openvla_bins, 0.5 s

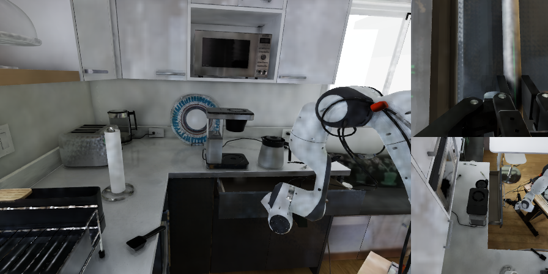R 392 334 1015, 39 8 92, 1 100 -9, 16. Camera 716, 3 -95 -30

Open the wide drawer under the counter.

128 128 129 129 128 128 117
